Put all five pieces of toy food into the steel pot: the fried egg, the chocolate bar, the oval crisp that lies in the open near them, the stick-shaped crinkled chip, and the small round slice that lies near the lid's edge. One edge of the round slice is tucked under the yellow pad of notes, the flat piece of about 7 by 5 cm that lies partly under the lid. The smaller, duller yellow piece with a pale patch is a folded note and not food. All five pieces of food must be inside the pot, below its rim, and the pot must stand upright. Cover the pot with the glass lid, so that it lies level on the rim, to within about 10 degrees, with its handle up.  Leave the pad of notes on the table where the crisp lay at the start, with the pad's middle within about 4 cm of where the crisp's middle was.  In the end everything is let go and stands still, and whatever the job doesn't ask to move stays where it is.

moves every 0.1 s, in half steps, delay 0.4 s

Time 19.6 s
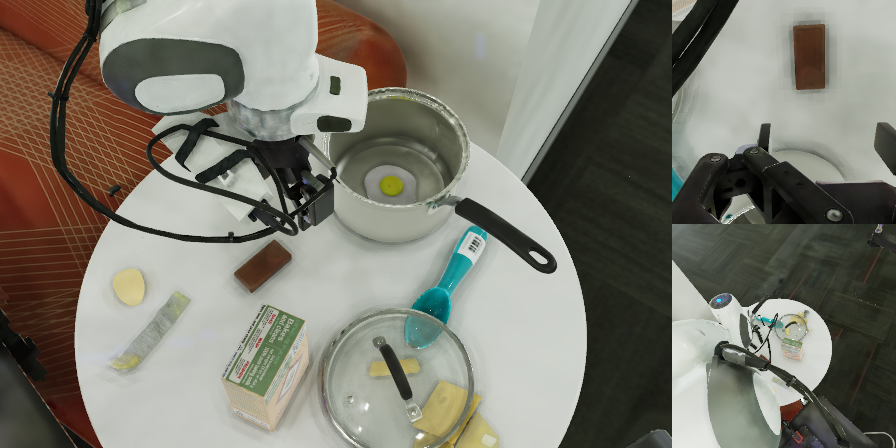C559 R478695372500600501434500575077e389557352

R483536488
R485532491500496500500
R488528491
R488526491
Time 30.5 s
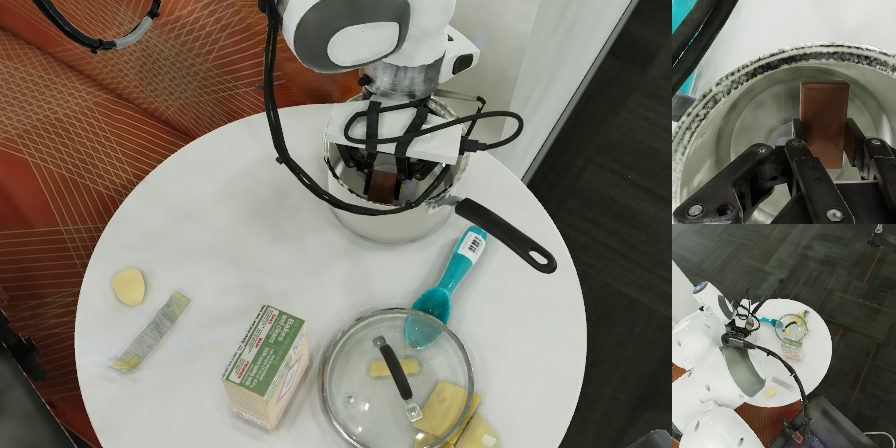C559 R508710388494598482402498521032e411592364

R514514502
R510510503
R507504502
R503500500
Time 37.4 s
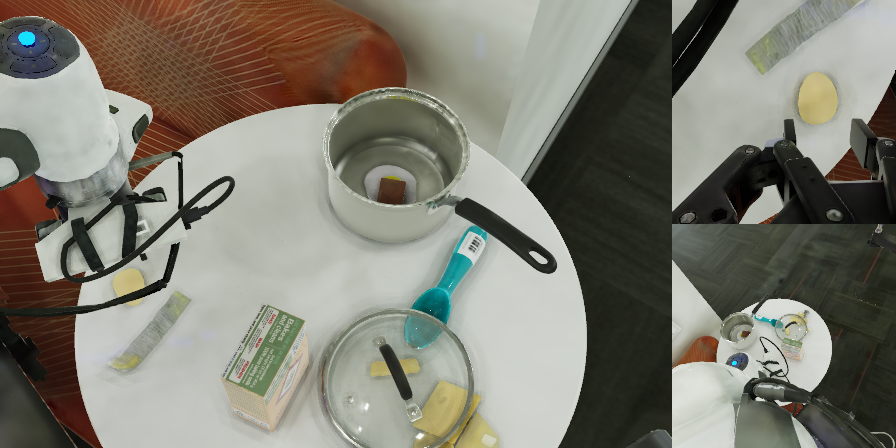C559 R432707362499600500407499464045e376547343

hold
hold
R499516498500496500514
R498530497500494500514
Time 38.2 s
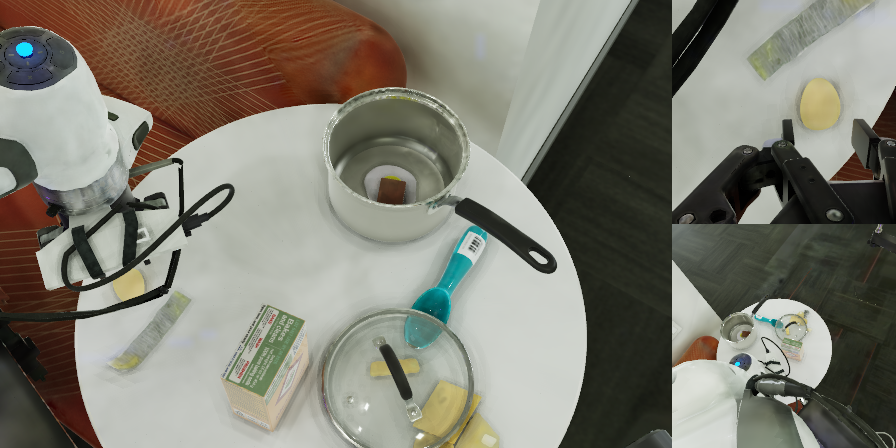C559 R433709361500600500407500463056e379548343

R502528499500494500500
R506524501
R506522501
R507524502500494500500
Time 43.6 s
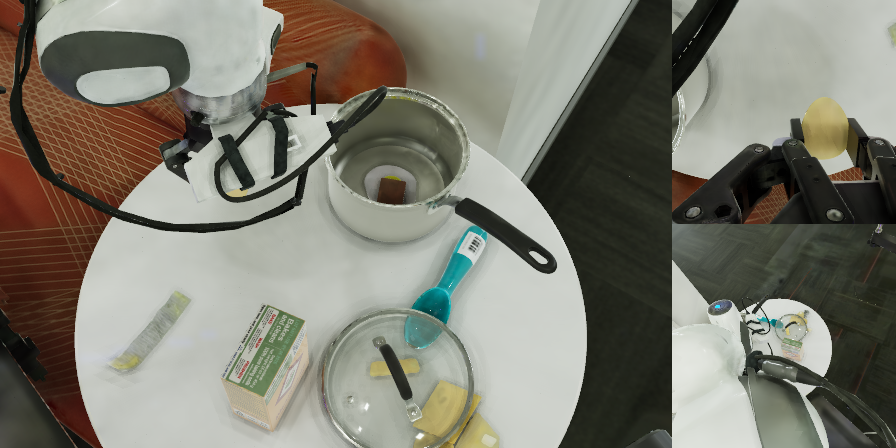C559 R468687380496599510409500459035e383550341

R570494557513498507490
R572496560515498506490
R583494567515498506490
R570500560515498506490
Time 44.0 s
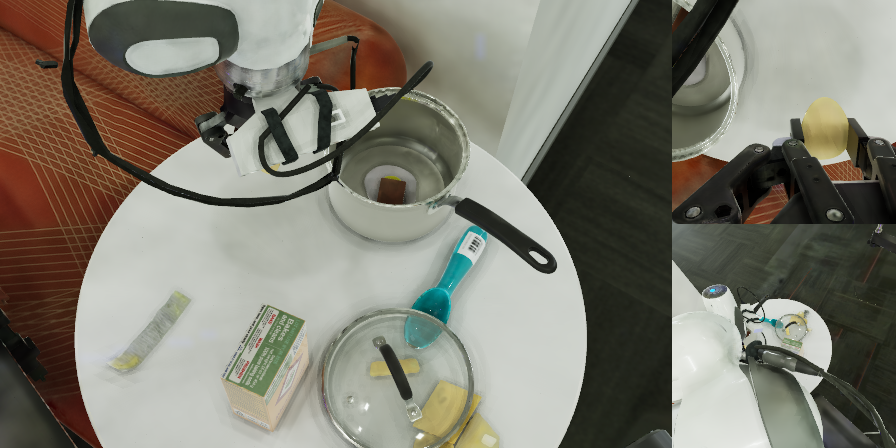C559 R475682384494599513409500459035e386553342

R574512562515498506490
R579524565515498506490
R589530572516498508490
R575532563513498507490
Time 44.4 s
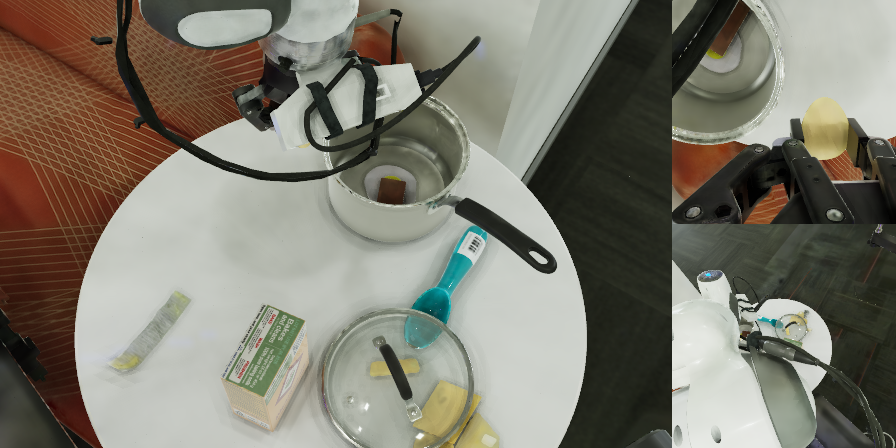C559 R485678389492598516409500460035e391556343

R569556563515498506490
R562578560515498506490
R562596563515498506490
R550586555515498506490
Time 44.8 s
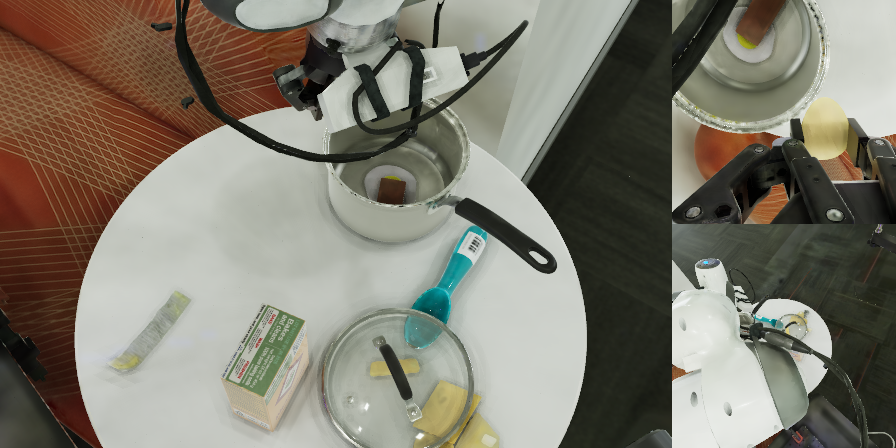C559 R496676395490597520409499460035e399564344

R540594548514498505490
R530602542514498505490
R524606540515496503490
R520596538515496503490
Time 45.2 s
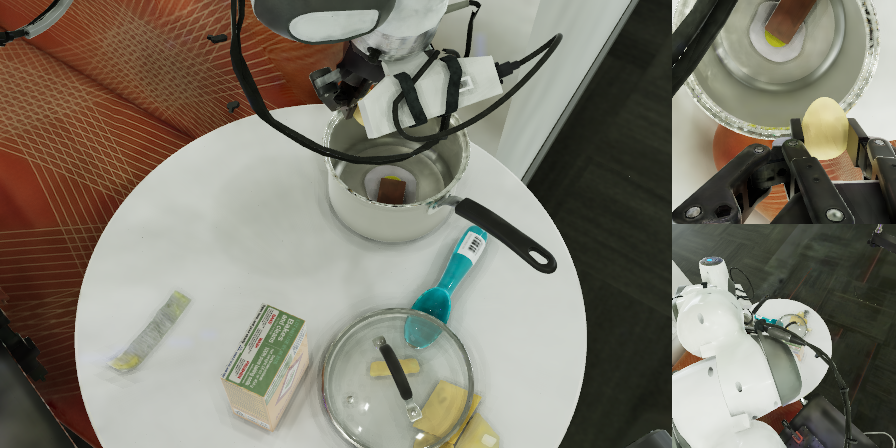C559 R502683399489597523408499460035e406572346

R517590535514498502490
R517582532512498499490
R515574532510498497490
R515568532509498495490
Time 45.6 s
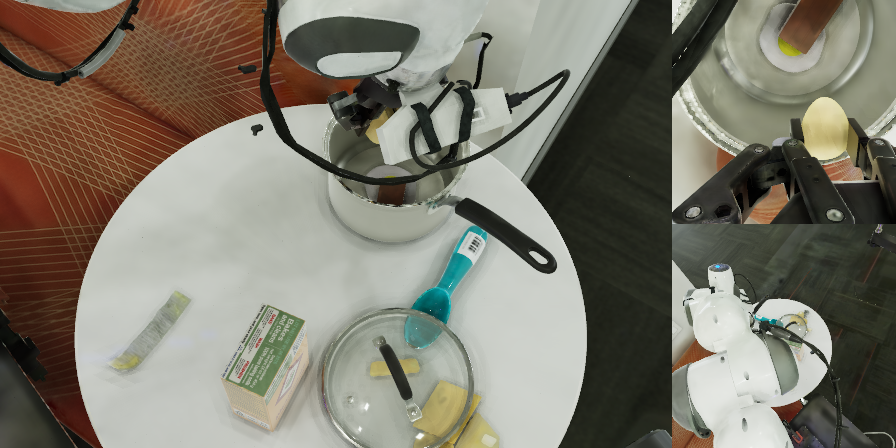C559 R505694401486596526408497460035e411582347

R513562533509498495490
R512556531509500495490
R513552530509500495490
R512550529509498495490
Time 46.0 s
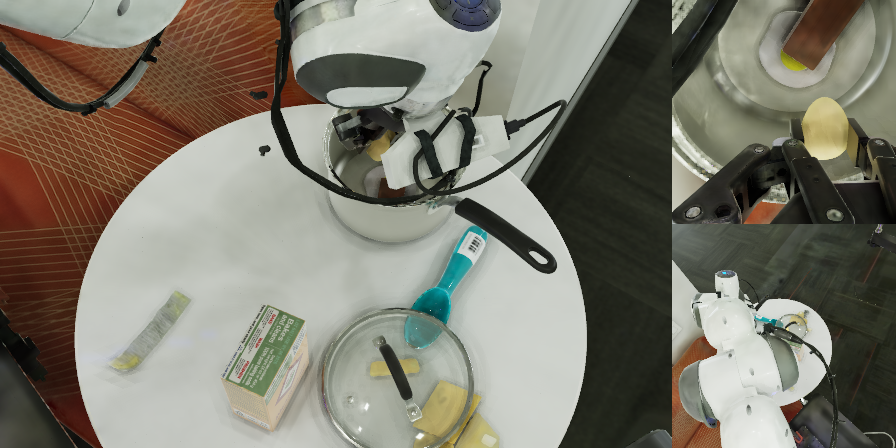C559 R506703401484595528409496460035e415588347

R511550530509498495490
R509550528509498495490
R509546528509500495490
R509540528509500495490
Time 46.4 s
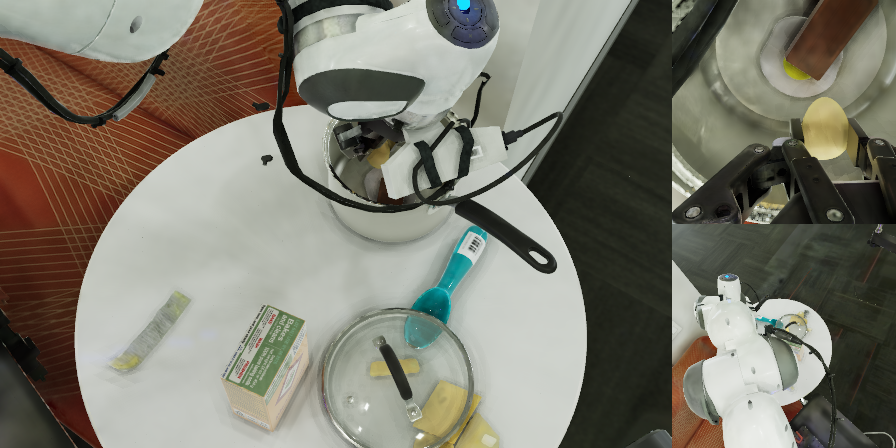C559 R506707401484595528408496460035e416591347

R509534528508500494490
R509530528506498495490
R509528528506498495490
R506528523505498496490
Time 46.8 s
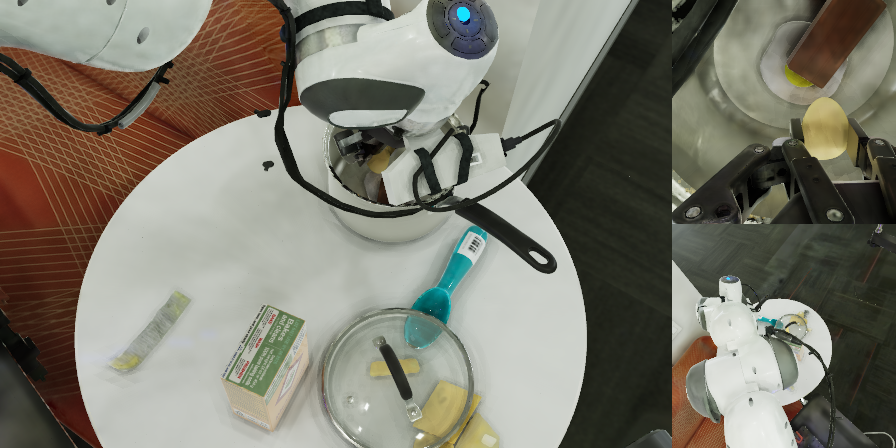C559 R506710401484594528408496460035e416593347

R505522516
R503512510
R502502503
R502494499
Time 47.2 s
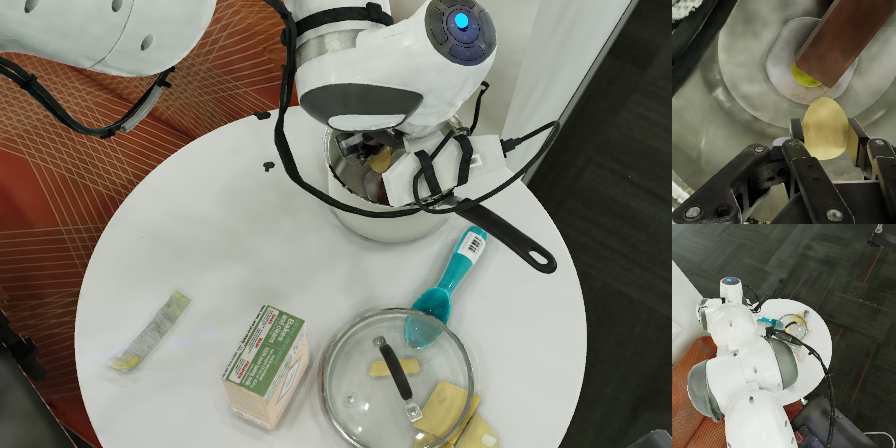C559 R507711403485594530409498460035e417594348

R502494496
R499496493
R497498492
R493498495
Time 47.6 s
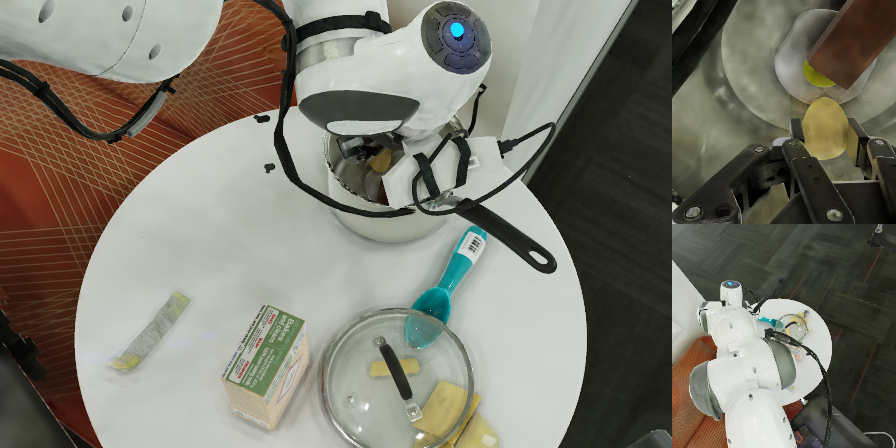C559 R507714406485594532409500459035e417597349

R493498498
R494498499
R493496498
R495496497
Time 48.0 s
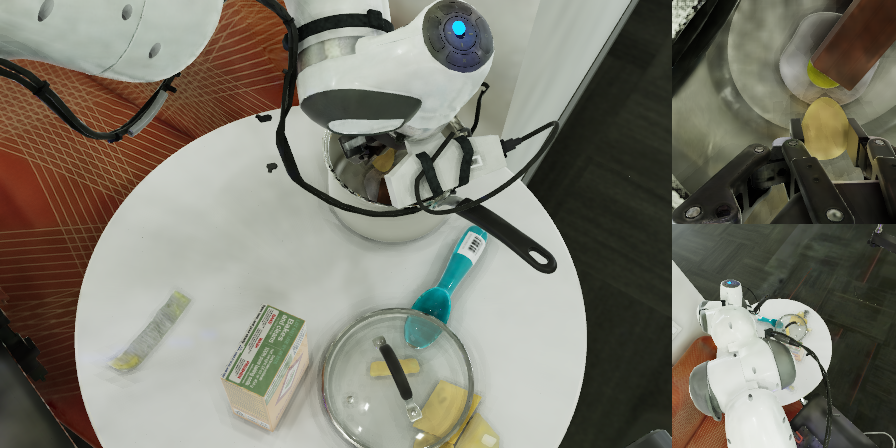C559 R508714405486594531409500459035e417597349

R495496497
R495496497
R494496499
R494496499
R493498498
R493498498
R494500499
R496500498
hold
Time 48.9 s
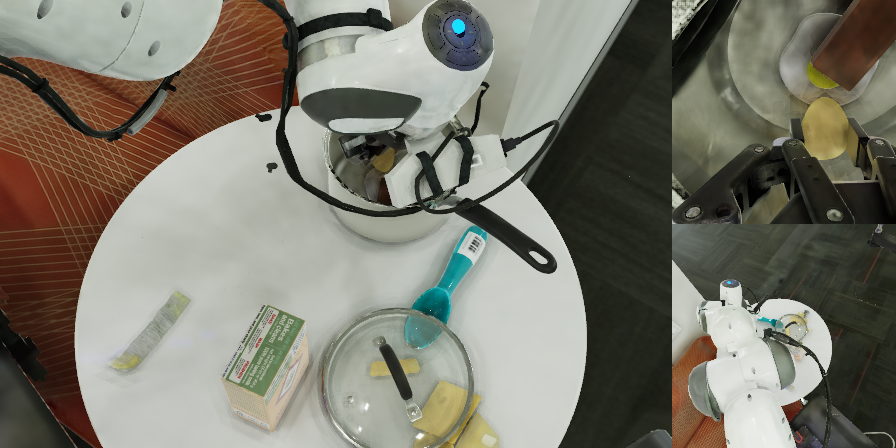C559 R508713405486594531409500459035e417597349

hold
hold
hold
hold
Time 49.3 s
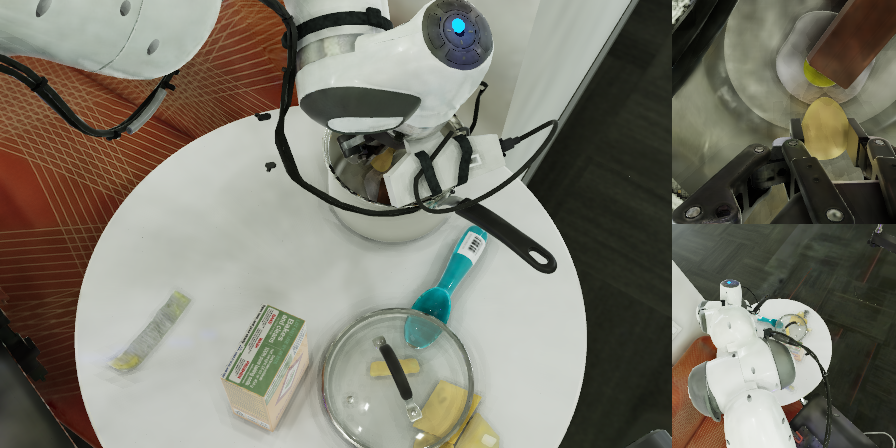C559 R507713405485594531409499459035e417597349

R500498500500500500514
R500498500500500500512
R500494500500500500512
R500492500500500500505
R500468497
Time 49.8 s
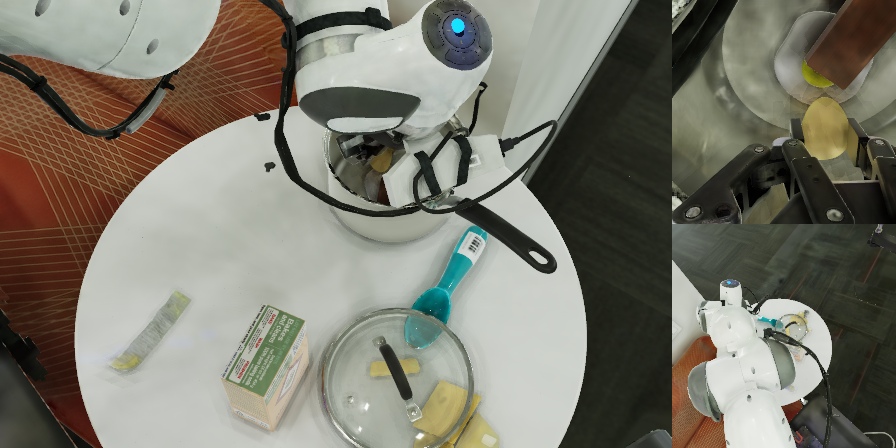C559 R507713405485594531409499459035e417596349

R500446497
R499410483498502497500
R498382471495502494500
R494376441490504490500
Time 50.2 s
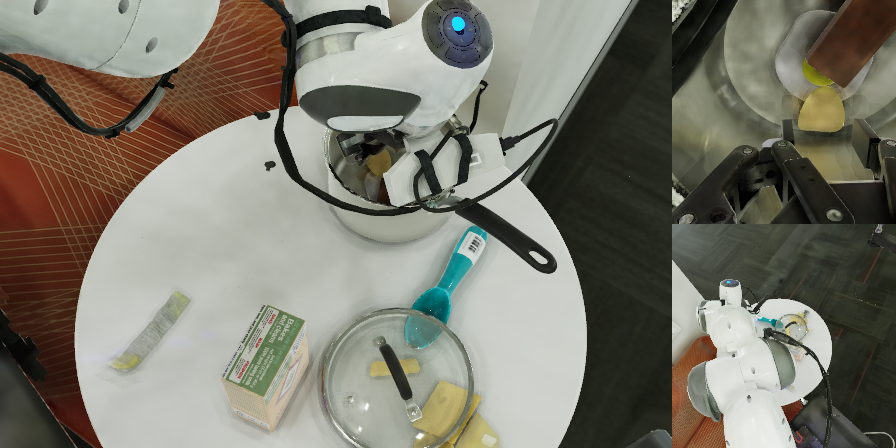C559 R507712405486594531409500459047e417595349

R490378416487504490500
R485408400486504488500
R483438394485502491500
R484462395486500488500
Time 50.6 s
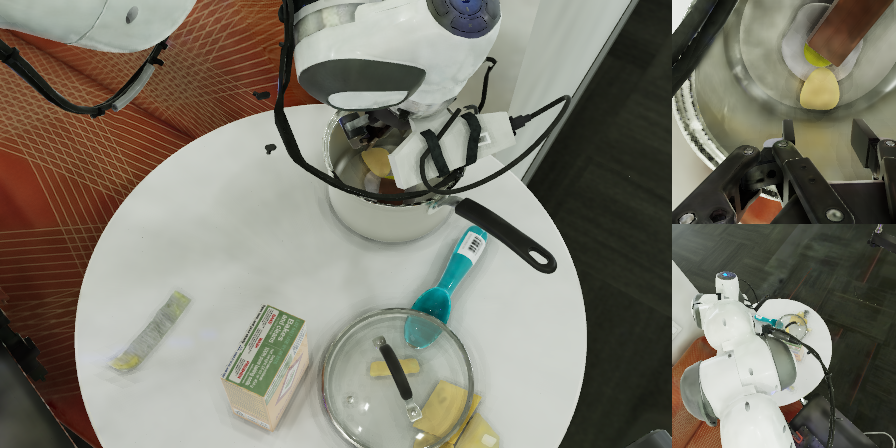C559 R509701403488595530409502459046e414588348

R490484399486498488500
R496496401486498485500
R500502403488496484500
R503506404486496483500
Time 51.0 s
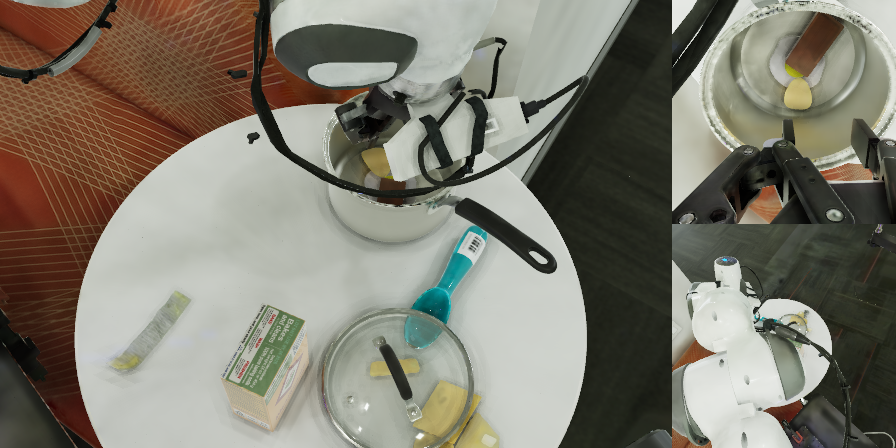C559 R508685388493597525408503462046e407574343

R505508402486496483500
R506508404486496483500
R507508405488496481500
R507508405488496481500
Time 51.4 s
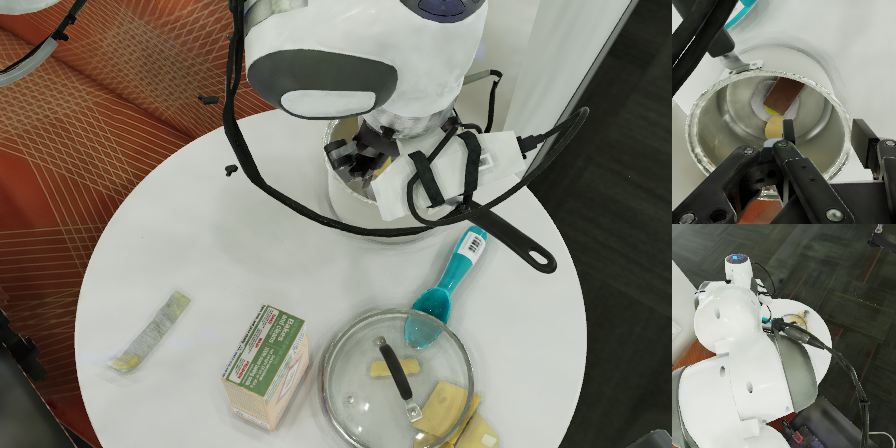C559 R507684375496598520407504462046e404568340

R507510405486496483500
R507512405488494484500
R510512409488494484500
R510512416488494484500
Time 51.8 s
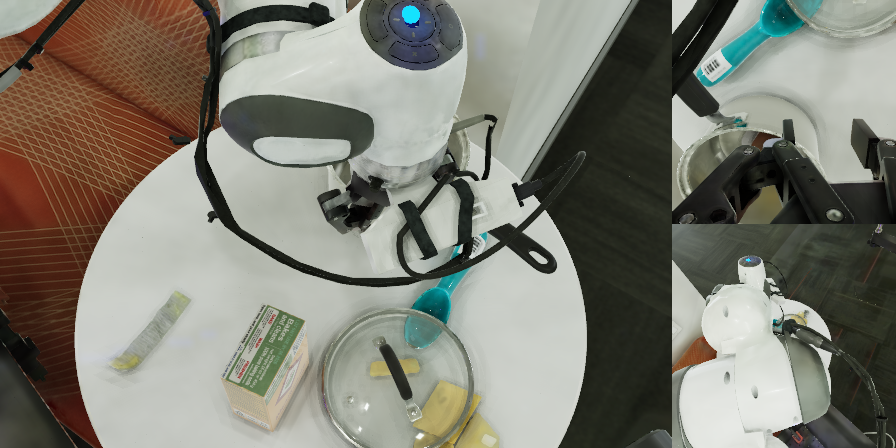C559 R507685360502599515407508463046e401565337

R512510437490494485500
R510512451493494488500
R512514463494494489500
R514516466494494492500
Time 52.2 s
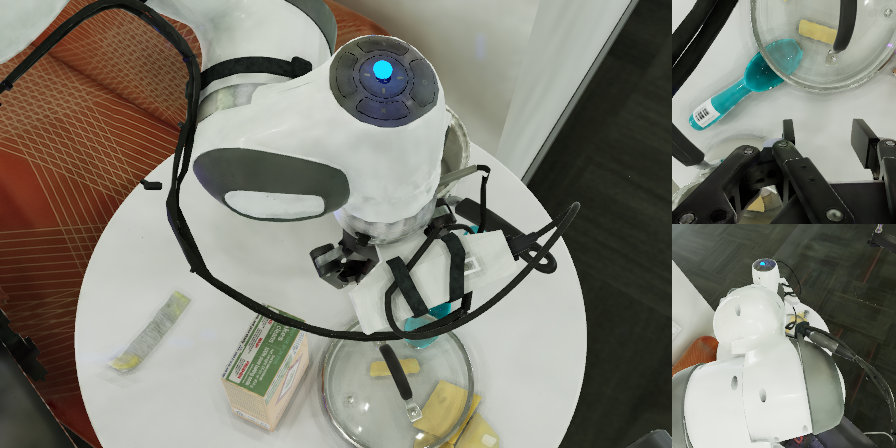C559 R506687343507599510408511463046e400563333

R515516470494494492500
R517514474497494492500
R518514478497494492500
R521516481497494492500
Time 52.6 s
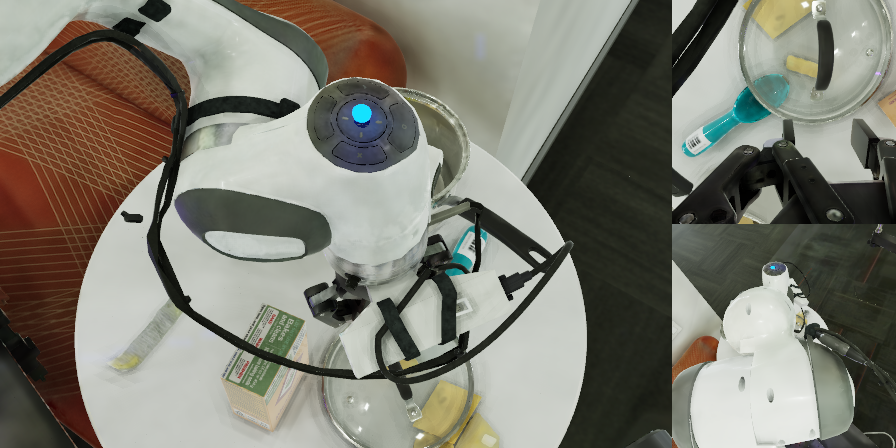C559 R505689336510599508408512463046e399562331

R522516483497494492500
R523518484497494492500
R523518487497494492500
R524516492497494492500
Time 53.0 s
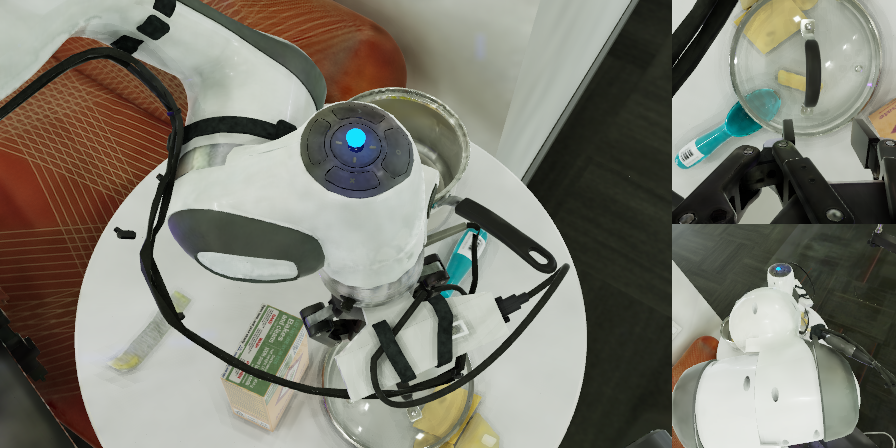C559 R505690332510599508408512463046e399562330

R525516496497494492500
R526514500497494492500
R526514500497494492500
R526512500497494492500
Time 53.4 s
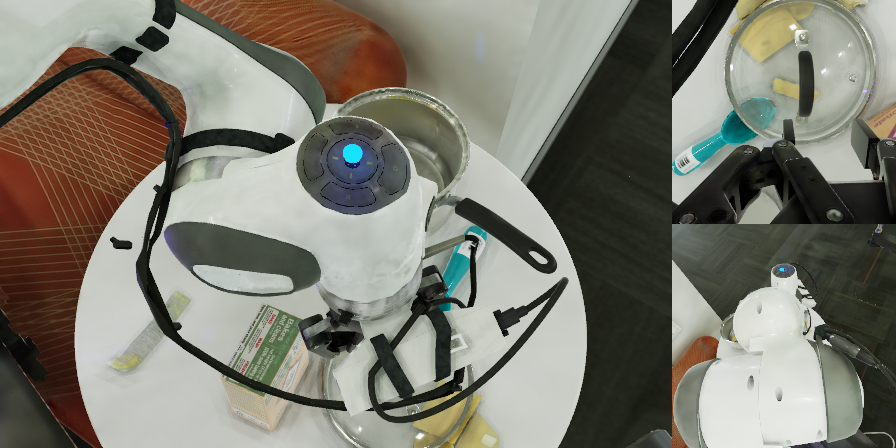C559 R504691330510599508408512463046e399563329

R526512500497494492500
R522512503498494494500
R517510505
R514504505
R511500501
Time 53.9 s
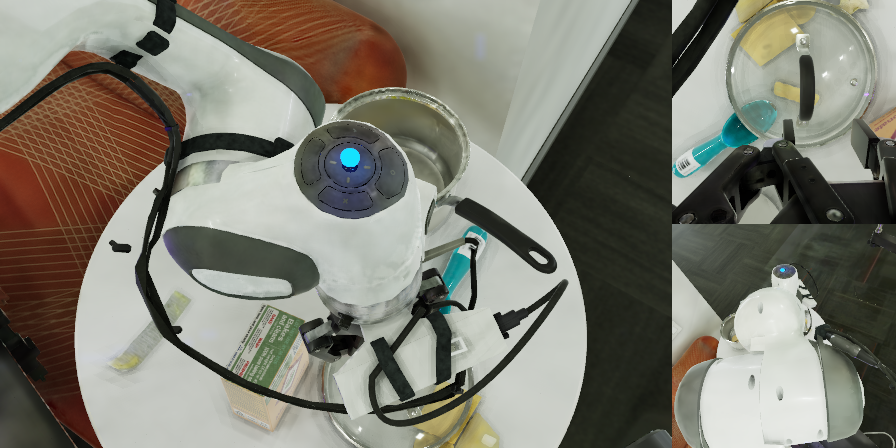C559 R505691329511599507408513462046e399563329

R509496498
R506496498
hold
hold
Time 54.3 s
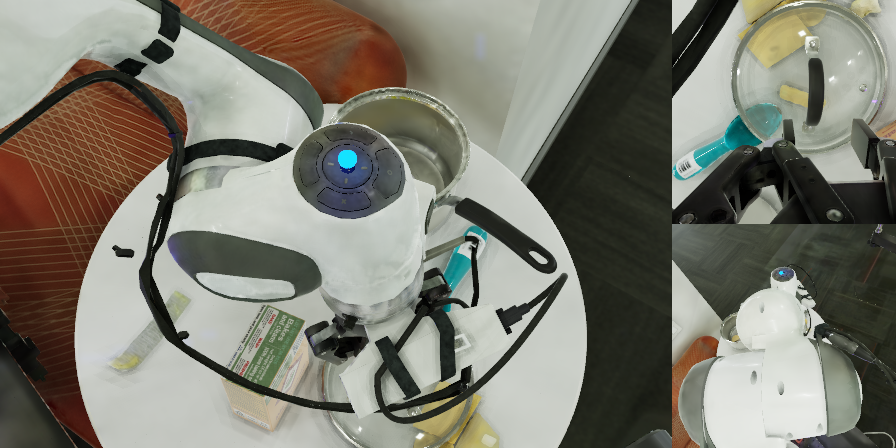C559 R507693330513599506409515460046e401564329

R496502501
R494500502
R496500501
R496500501
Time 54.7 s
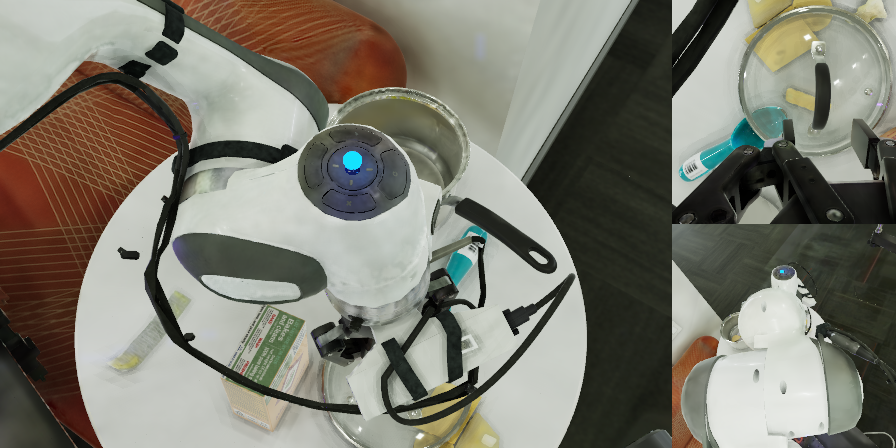C559 R508692330514599507410515460046e401564328

R496500501
R496500501
R496500501
R496498501
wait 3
R503516490504500502500
R505528483508500504500
R507540477514500505500
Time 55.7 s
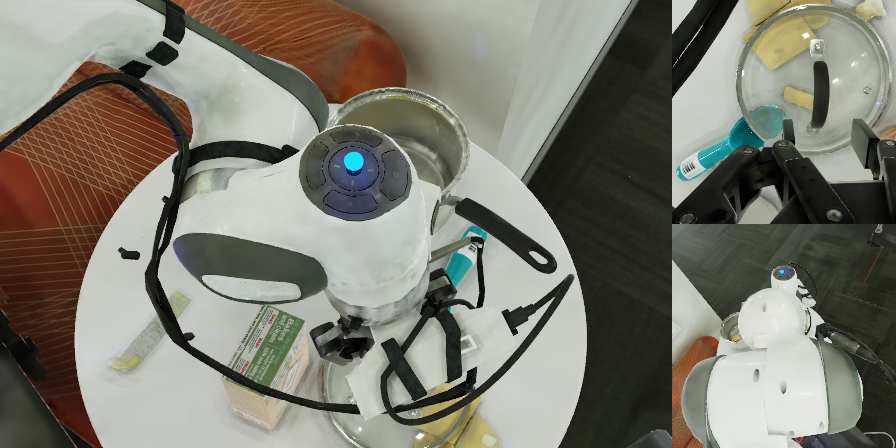C559 R508693330513599507409515460046e401565328

R511534481512502503500
R514534492510502500500
R515530503507500499500
R515528513507500499500
R514526515
R513526510
